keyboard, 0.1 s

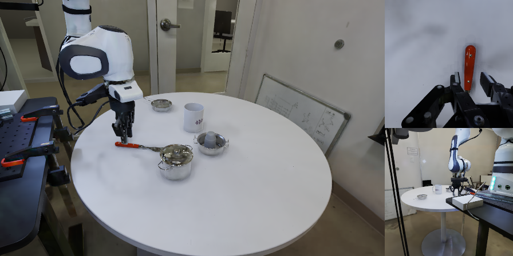R -200 416 599, 0 100 0, 11 0 99, 38. Camera 458, 3 52 85, 100 -6 0

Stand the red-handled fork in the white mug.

> f2 x1
